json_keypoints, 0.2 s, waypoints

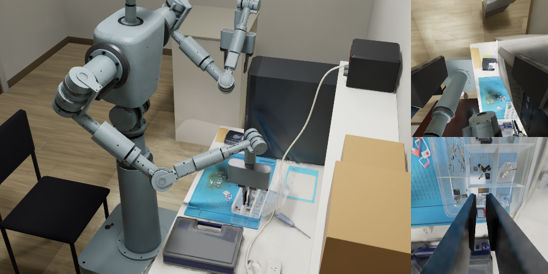R 504 -100 55, 0 0 -100, 100 0 0, 11. L 267 484 313, -3 -2 -100, 100 -3 -3, 88. Camera 836 -1473 1315, -28 77 -56, 94 34 0
{"right": {"points": [504.4, -100.2, 175.0, 488.4, -100.1, 55.1, 519.7, -100.0, 55.0]}, "left": {"points": [271.1, 486.1, 432.4, 321.3, 482.1, 310.9, 213.6, 485.5, 314.1]}}

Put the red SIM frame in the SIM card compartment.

{"right": {"points": [504.9, -100.3, 169.9, 491.2, -100.1, 50.0, 517.2, -100.1, 49.8]}, "left": {"points": [270.9, 486.3, 432.3, 321.1, 482.3, 310.7, 213.6, 485.8, 313.9]}}
